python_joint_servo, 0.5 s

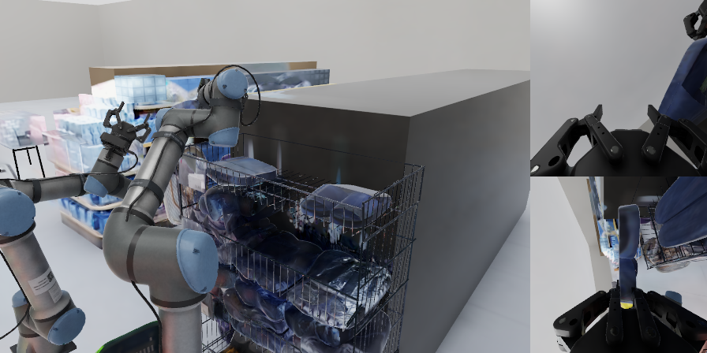R joints -59 -95 -53 -53 127 83, 501 23 1480, 33 90 -28, -20 -23 -95, 20. L joints -79 -78 -111 63 86 41, 399 236 1459, 60 5 80, 64 -63 -44, 87. Camera -279 -1003 1648, 69 65 -31, 68 -73 0
right.servo_j([-1.027, -1.653, -0.933, -0.917, 2.218, 1.443])
right.gripper.move(0.020)
left.servo_j([-1.377, -1.358, -1.941, 1.096, 1.499, 0.717])
left.gripper.move(0.087)

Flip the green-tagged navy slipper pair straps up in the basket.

right.servo_j([-0.985, -1.654, -0.893, -0.928, 2.211, 1.487])
right.gripper.move(0.000)
left.servo_j([-1.307, -1.516, -1.867, 1.435, 1.410, 0.725])
left.gripper.move(0.088)
